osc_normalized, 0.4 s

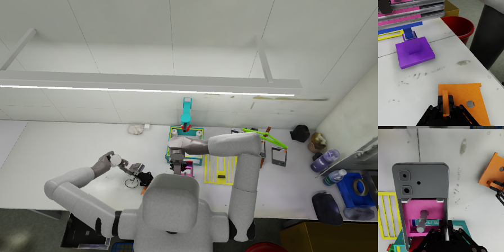R 313 10 158, 0 0 -100, 1 100 0, 6. L 273 159 45, -34 -79 -51, -92 39 1, 10. Camera -126 -46 1235, 57 1 -82, 3 -100 1

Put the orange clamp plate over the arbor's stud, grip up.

[0.000, 0.000, 0.000, 0.000, 0.000, 0.000, 1.00, -0.002, 0.002, -0.014, 0.003, 0.004, -0.001, 1.00]
